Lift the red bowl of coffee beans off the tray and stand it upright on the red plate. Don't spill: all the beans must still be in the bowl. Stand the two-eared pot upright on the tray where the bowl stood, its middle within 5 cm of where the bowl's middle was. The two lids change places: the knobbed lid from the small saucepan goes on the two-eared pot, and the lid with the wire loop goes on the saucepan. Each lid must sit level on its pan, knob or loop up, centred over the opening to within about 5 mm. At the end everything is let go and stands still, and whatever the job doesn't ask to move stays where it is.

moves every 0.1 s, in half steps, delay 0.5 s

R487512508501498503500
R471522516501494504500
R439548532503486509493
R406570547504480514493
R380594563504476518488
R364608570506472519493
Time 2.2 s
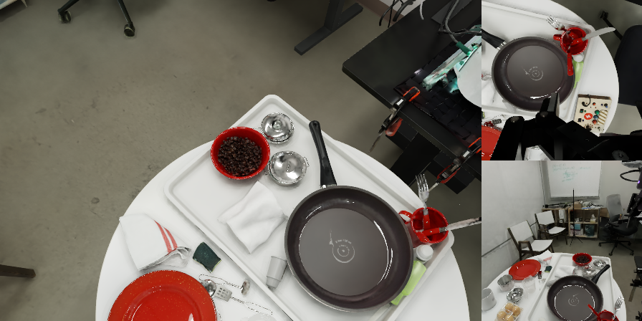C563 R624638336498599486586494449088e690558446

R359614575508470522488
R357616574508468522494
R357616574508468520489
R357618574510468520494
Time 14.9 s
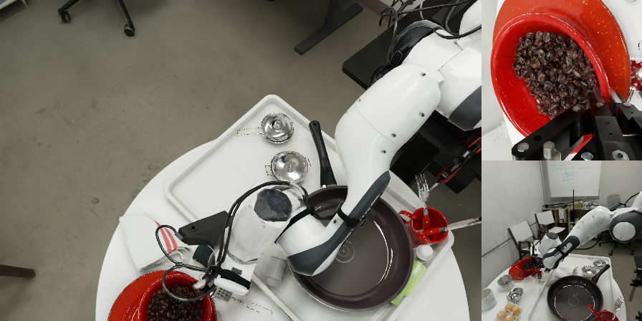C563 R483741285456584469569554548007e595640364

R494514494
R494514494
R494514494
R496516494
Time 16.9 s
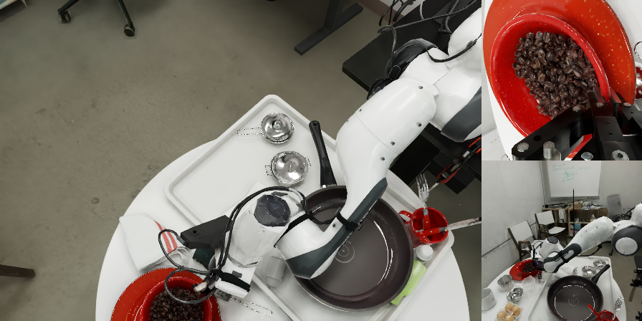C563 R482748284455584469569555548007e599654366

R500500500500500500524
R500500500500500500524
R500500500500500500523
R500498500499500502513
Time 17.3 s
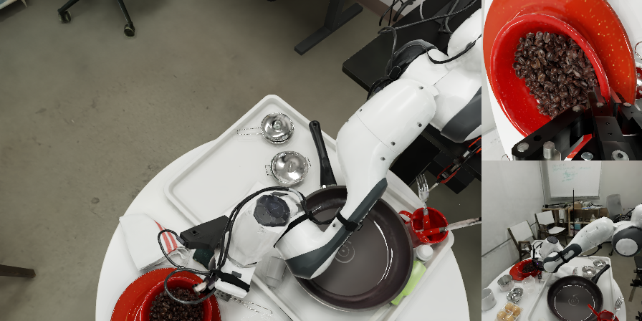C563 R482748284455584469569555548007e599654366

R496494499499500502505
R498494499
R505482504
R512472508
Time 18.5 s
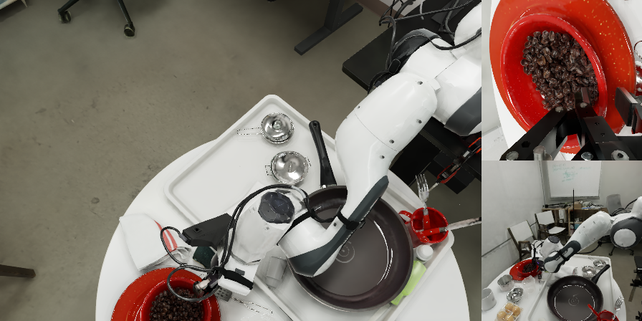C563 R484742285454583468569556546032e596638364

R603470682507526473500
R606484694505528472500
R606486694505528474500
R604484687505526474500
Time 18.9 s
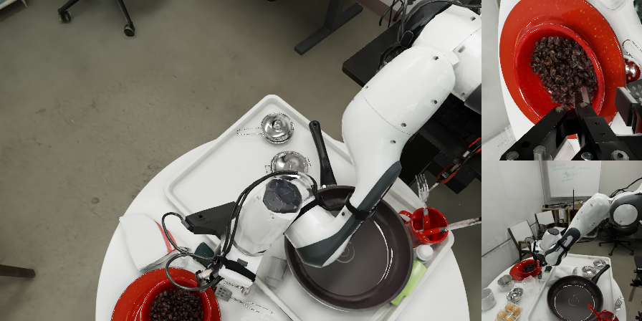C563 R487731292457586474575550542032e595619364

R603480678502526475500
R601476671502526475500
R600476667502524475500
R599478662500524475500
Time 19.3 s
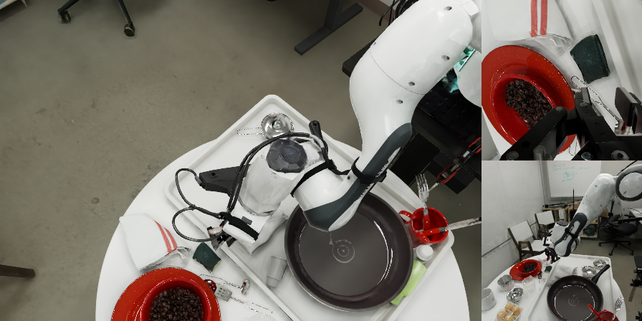C563 R497731319466592484587538533032e595600370

R600478660500524475500
R598480660500522475500
R595486657500520475500
R593494656501520473500
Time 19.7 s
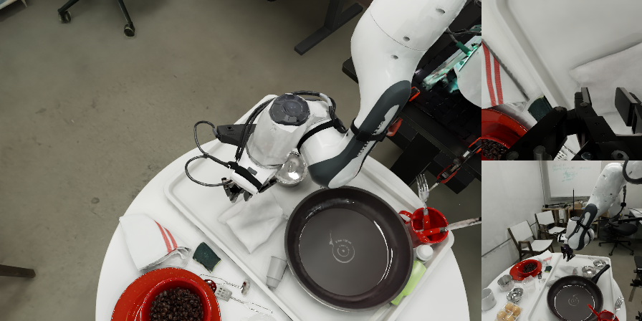C563 R506732347474596492594527520032e594589380

R586508641500518475505
R577522627501518477505e498484569
R560524592499512483500e495494553
R547522562498508487500
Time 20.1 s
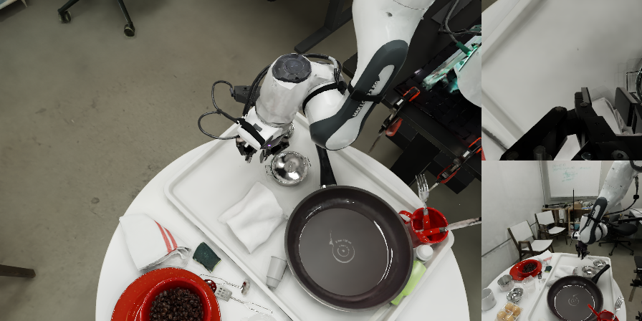C563 R517733374485599497599515506032e595582390

R530514525497504491500
R519506500497498495500
R511500485497496497500
R508498482496494499500
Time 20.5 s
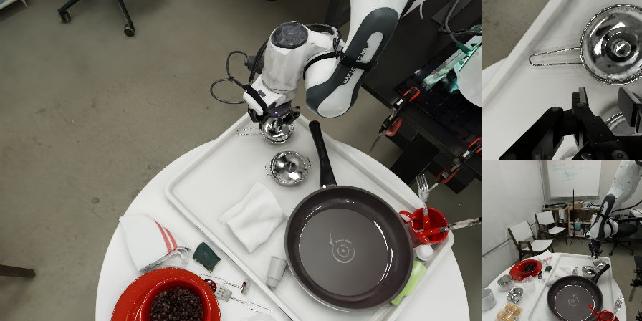C563 R527736397496600501600504494037e594579399

R508496484496494499500
R508496484496494499500
R508496488
R506496494
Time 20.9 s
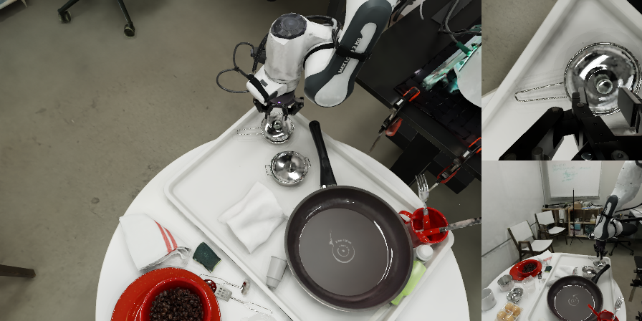C563 R529738403499600501600501490037e593580402

R506496500
R503496503
R503494503
R502494501
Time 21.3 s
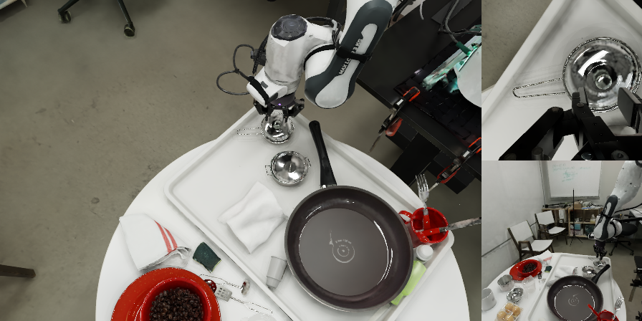C563 R530739400499600500600501492037e593580402

R501494498
R501494498
R501496498
hold
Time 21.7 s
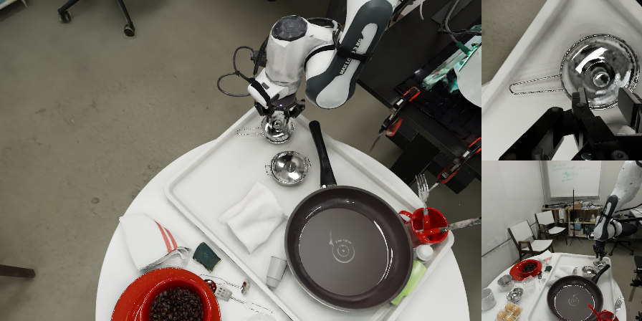C563 R530739401500600500600500493037e593580403

hold
hold
hold
R502510507
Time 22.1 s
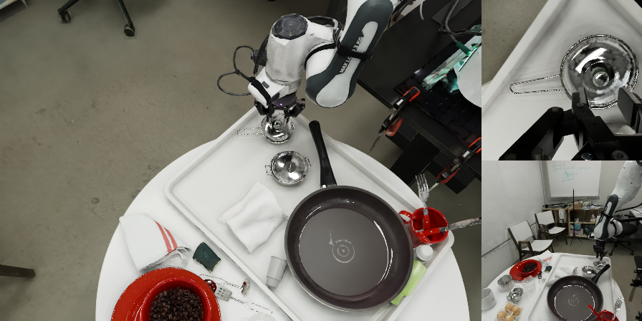C563 R530738400500600499600500493037e594579403

R504518514
R504530518502502501494
R504540520502502501494
R499546516
R494550513
R487542508
R481534506
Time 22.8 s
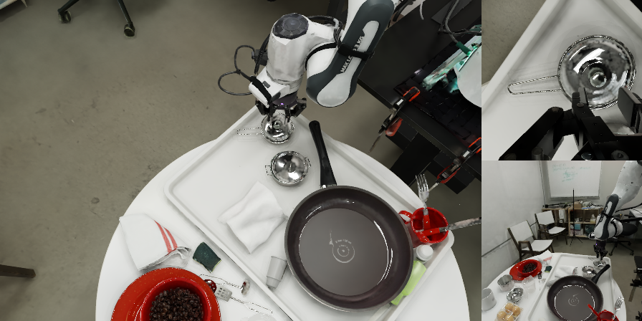C563 R532738401500600499600500493035e594580404

R477526507500498506500
R475520506500498506500
R477520505500500506500
R478520503
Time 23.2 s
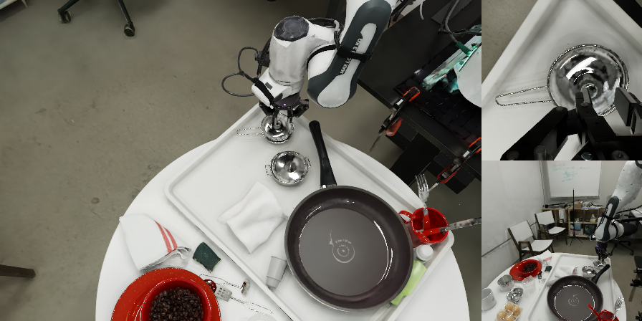C563 R534742402503600500600497492031e593581404

R482520502
R489520501
R494520500501500503469
R496512501499500502469
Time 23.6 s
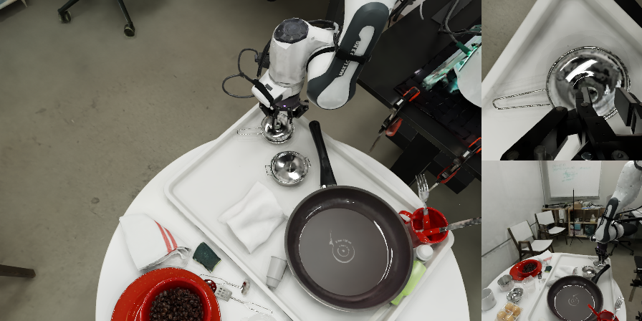C563 R534743403502600500600498493031e592582404

R496504499500500500472
R501500498500500500482
R501498498500500500482
R503496499500500500482
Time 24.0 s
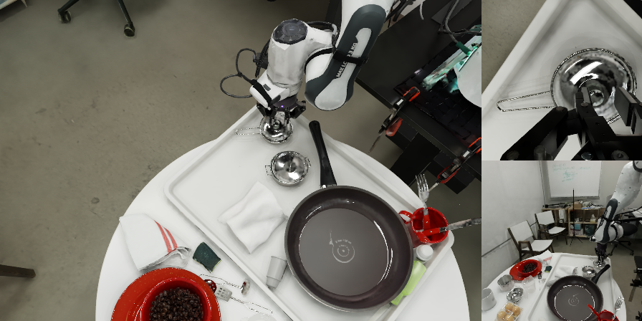C563 R532745403500600500600500492027e591584404

R503486499
R503476499
R501458498
R501440498
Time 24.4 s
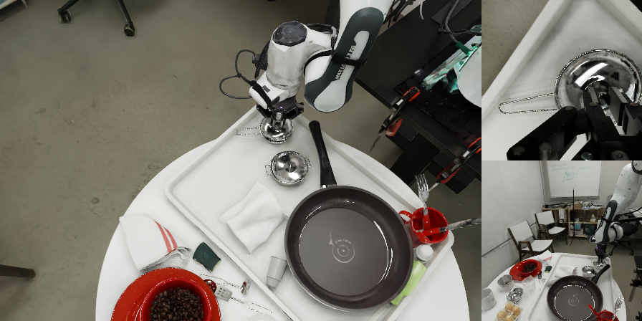C563 R531745403500600500600500492017e591584404

R486432480
R476430465
R457444435
R435458411500500494490
R419472395502502494490
R408484391502504494490
R403496393504506495490
R397504398504506495490
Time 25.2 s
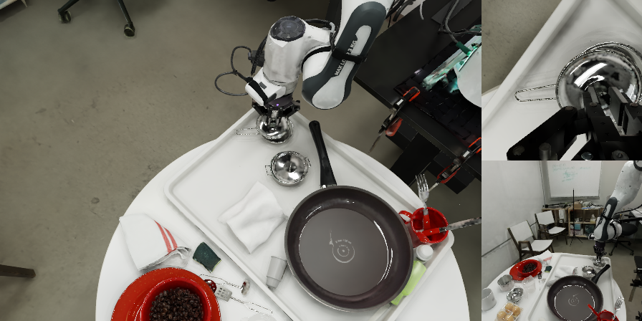C563 R526740400497600499600503494017e592583402

R394506401506504496490
R392504402506504496490
R394512407508504496490
R399518411508504496490
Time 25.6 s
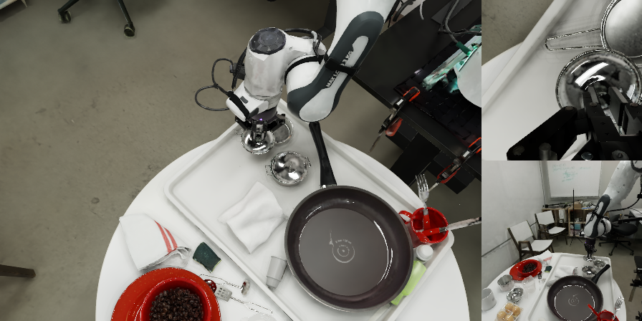C563 R512736381498600497600502495017e591587395

R416544430508504496490
R431564447507504498490
R451570469507504498490
R464564482507504498490
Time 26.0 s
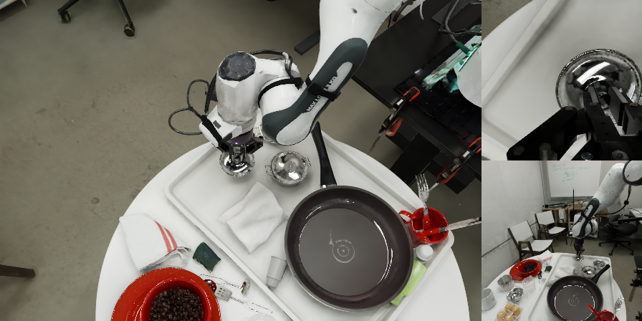C563 R499737367499600497600501494017e588597390

R476548490509502499490
R482530492507502498490
R485510493507502498490
R491498495507504498490
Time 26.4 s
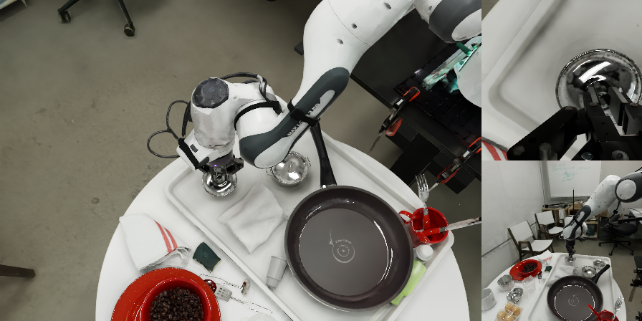C563 R490745358499600497600500494017e585611386

R497498497507504498490
R501498498507504498490
R503498499507502498490
R504498499507502498490
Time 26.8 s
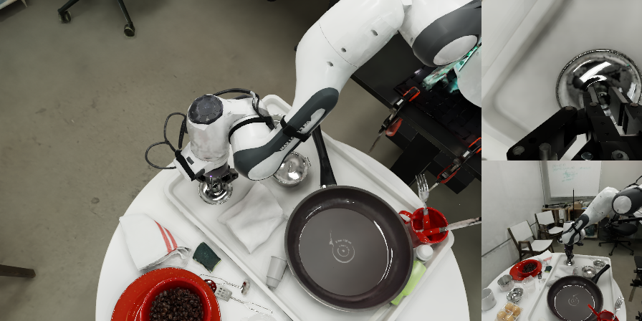C563 R487752357499600497600501494017e584622385

R504498499507502498490
R504498499507502498490
R504498499507502498490
hold
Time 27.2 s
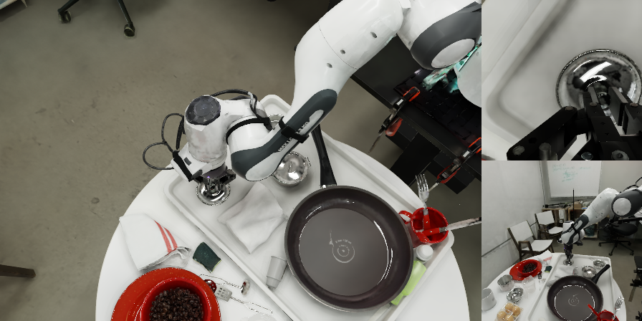C563 R486752357499600497600501494017e584623385

hold
hold
hold
hold
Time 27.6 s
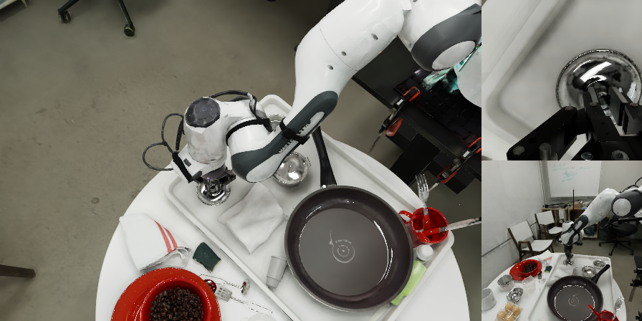C563 R486752357499600499600501493017e584624385

R502500501498500499514
R502500501498500499507
R502496501498500499507
R500492500
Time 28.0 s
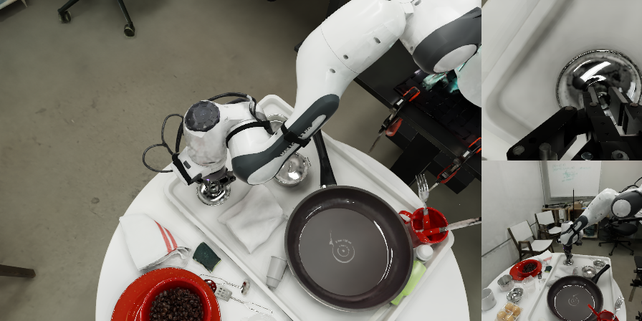C563 R487752356499600501600501492017e584624384

R498482499
R498472499
R498454499
R500436500
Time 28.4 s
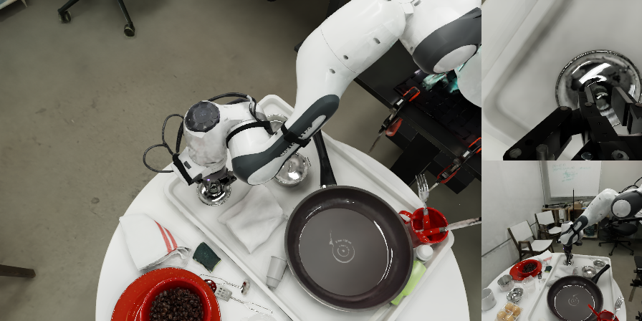C563 R487752357500600501600500492024e584624384

R515406505
R535384510
R570378517
R599380525
R639410532498498499506
R670436540498498499506
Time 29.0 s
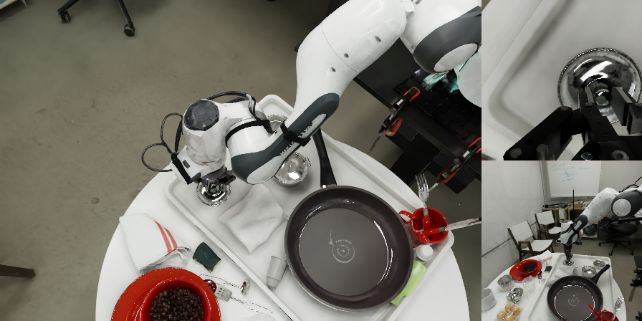C563 R486747356499600500600501492024e585618384

R693462546497496501507
R704472547
R690488543497496503505
R675498538497496503500
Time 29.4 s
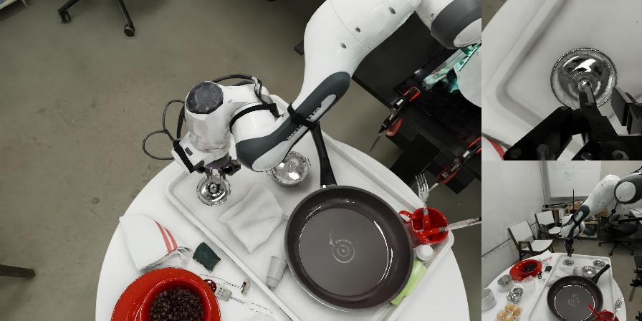C563 R493736359501600501600499491026e587604384

R632500528496496505500
R597500518496496507500
R556488508496496507500
R529478501494498506500
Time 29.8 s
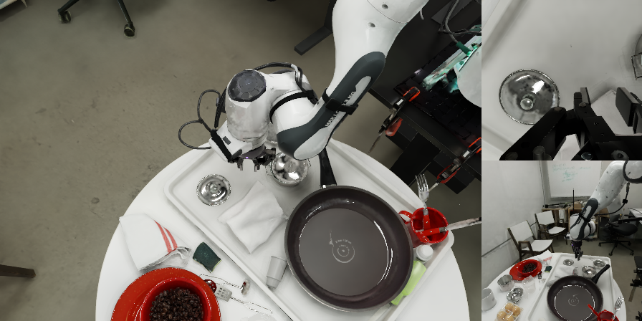C563 R517737365502600502600498491034e592589385

R511470498494498506500
R504468495494498506500
R502470494494498506500
R504472495494498506500
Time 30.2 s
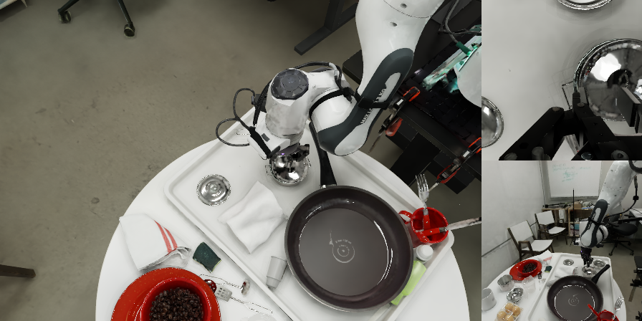C563 R534742369503600502600497492036e595583385

R505476497496498505500
R506484500
R504492501
hold
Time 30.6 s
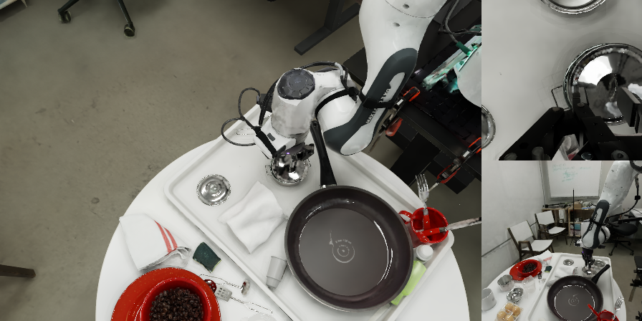C563 R535741369502600502600498492036e596582386

hold
R498506499
R496506499
R496506499
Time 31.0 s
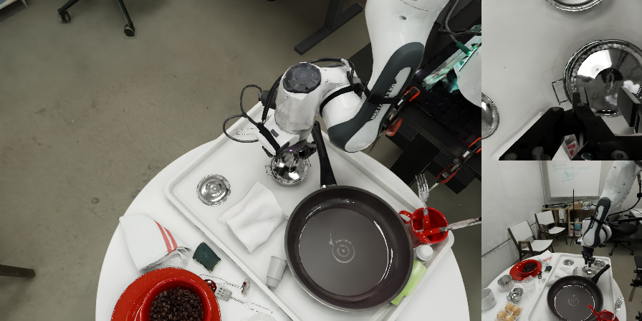C563 R535737369500600500600500493036e597580386

R496506499
R496506499
R496506499
R496506499
R496504499
R496504499
R494504498
R496502499
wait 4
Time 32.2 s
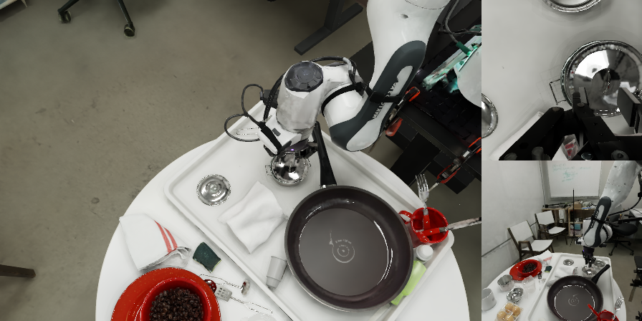C563 R536738369500600500600500493036e597579386

R509506503500510500490
R518514504500518500490
R524524504500524500486
R530532506500526500493
R527534503500520500495
R520534503500512500500
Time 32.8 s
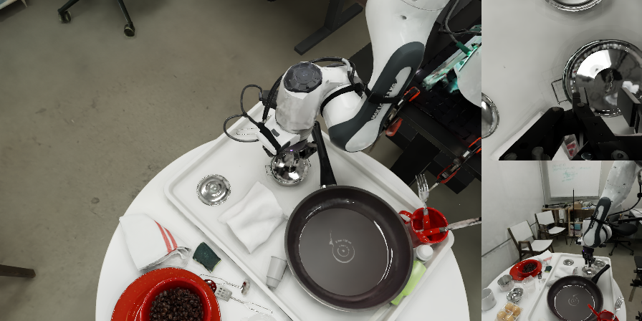C563 R535738369500600500600500492033e597580386

R513522500502508501500
R508512501
R503502499
hold
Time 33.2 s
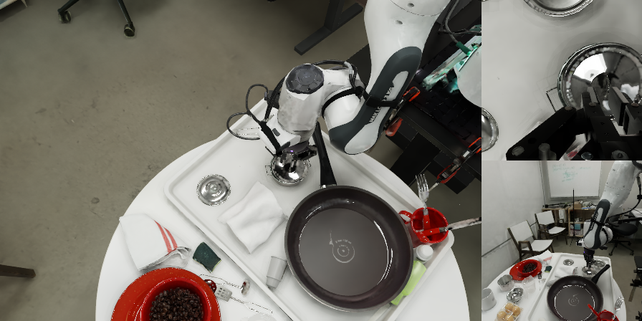C563 R537742370500600499598500482019e596582385

R501498496
R501498496
hold
hold
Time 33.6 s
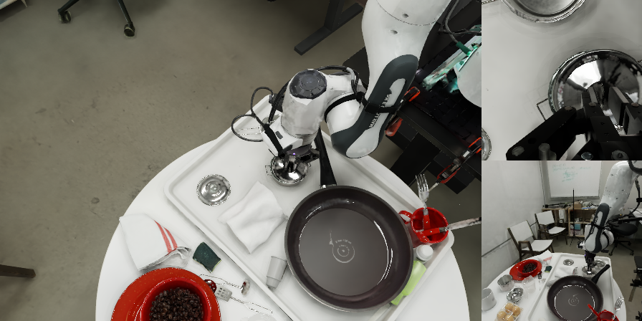C563 R539745370500600500598500481019e595584385

R501500503500500500480
R500500506500500500480
R500500506500500500484
R501500504500500500494
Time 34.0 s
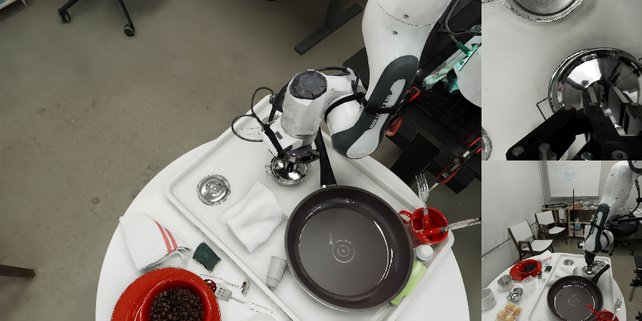C563 R539745369500600500598500479019e595584385

R501498503
R502496501
R502486501
R502476501
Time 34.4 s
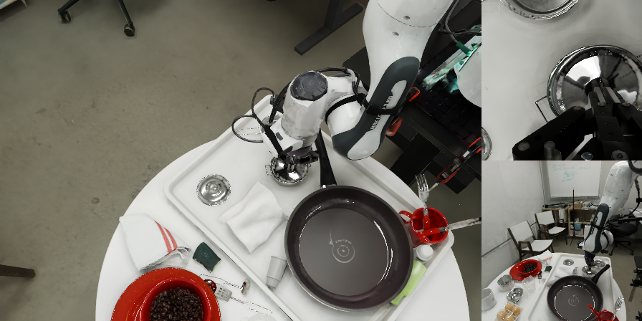C563 R539745369500600500598500479002e595584384

R501460503
R503446503
R506442515501508498498
R509444524501518496498
R507458549500538494498
R505474567500556494498
R502486581500568494498
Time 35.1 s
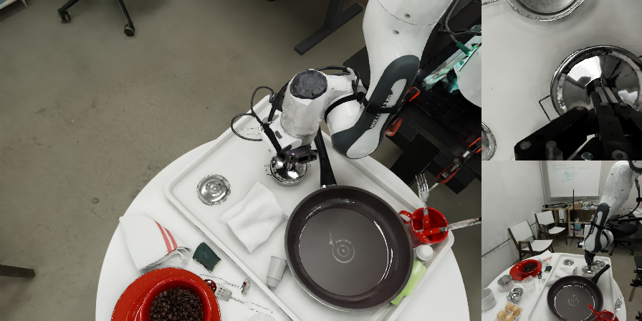C563 R537743370499600500598501478002e596583385

R500494589498574493498
R499498584498574493498
R497500579497572495498
R499500559497558495498
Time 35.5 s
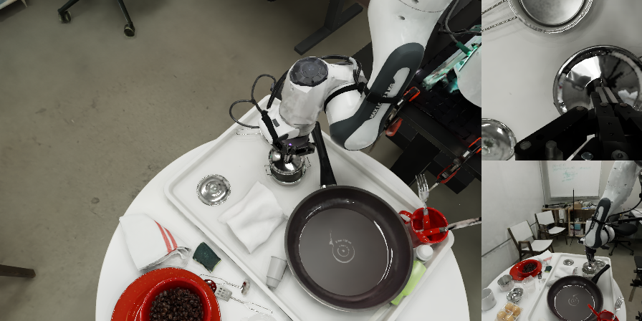C563 R535738375497600500593502464002e597579386

R500502542496544494498
R504504518496526494498
R507504504496514492498
R506504496498508493498
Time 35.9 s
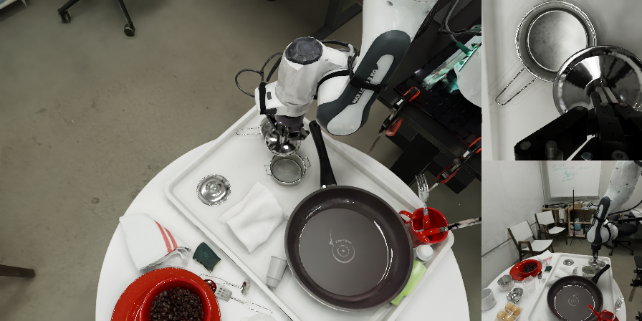C563 R533738389498600501573503432002e597579389

R507502492498504493498
R504502493497502495498
R504502493497500495498
R502502494
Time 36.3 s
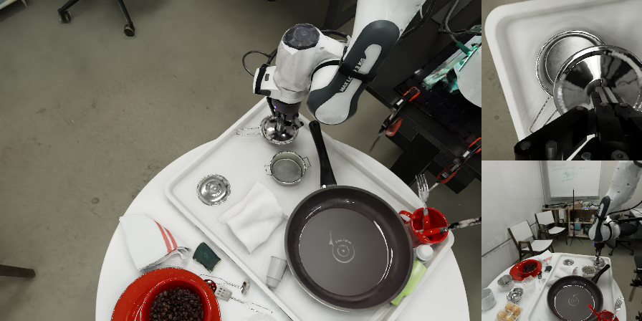C563 R533738395498600501560502420002e596579391

R499500496
hold
hold
hold
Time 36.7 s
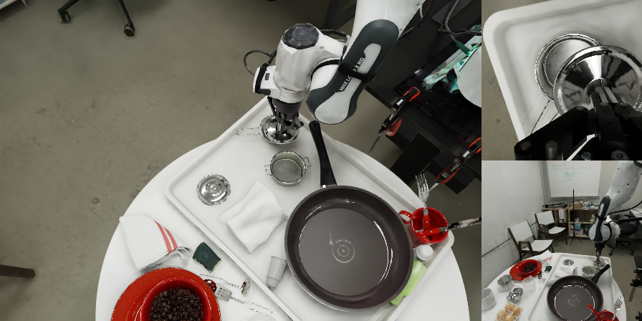C563 R533738395499600501559501419002e596579391

hold
hold
R496508511
R493514521
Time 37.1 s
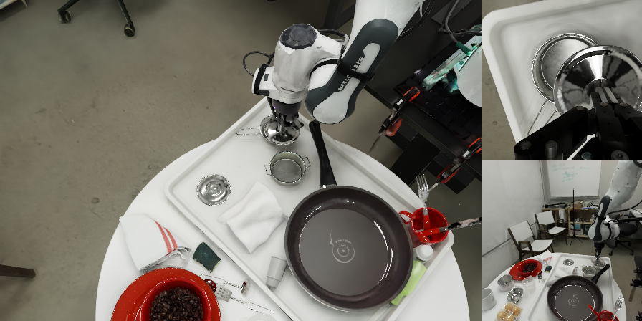C563 R533738394500600500559500419002e596579391

R487524532
R486528535
R485526531
R487526521
R487526513
R489524507
R490522505
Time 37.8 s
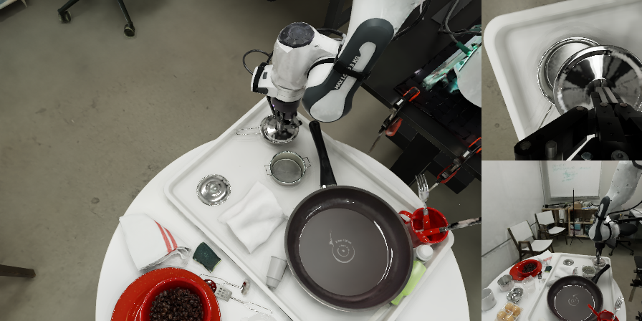C563 R533740398501600500557500418002e595581393

R491520503499494502498
R491520503499494502498
R493520502499494504498
R494518500499494504498
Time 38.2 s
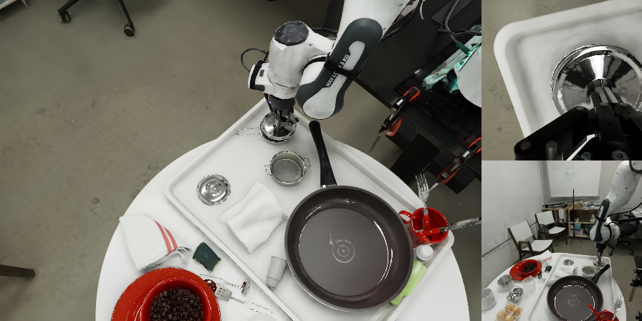C563 R532744401501600500557499418002e592584394

R494512500501494504498
R491506501501494504498
R492502499501494504498
R492502499501494504498
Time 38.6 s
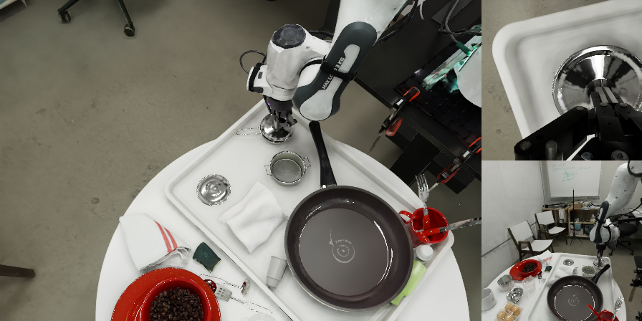C563 R531746402502600500557499418002e591586395

R494502500501494504498
R494502500501496504498
R496502501
hold
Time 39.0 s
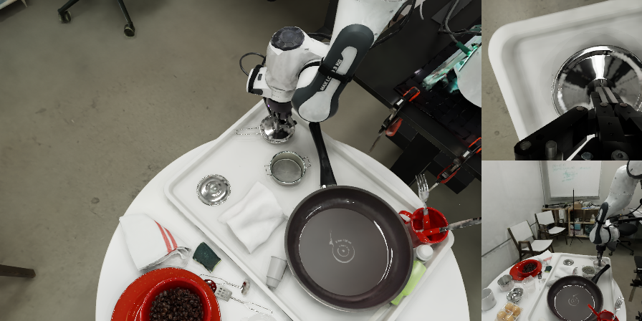C563 R531748402502600500557498418002e590587395

hold
hold
hold
hold
